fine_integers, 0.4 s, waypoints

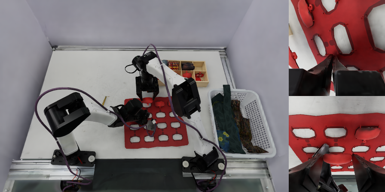R 318 -27 74, -3 -2 -100, 12 -99 2, 53. L 263 -3 17, 44 -56 -70, -72 25 -65, 0. Camera -184 -25 944, 51 1 -86, 5 -100 1
31782,-2716,7362,31148,1906,-567,5252,26324,-272,1719,-14541,24129,-11746,0

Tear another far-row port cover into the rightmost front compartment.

34658,-7927,8820,31388,1687,840,3983,26073,96,2220,-14861,24908,-10015,0
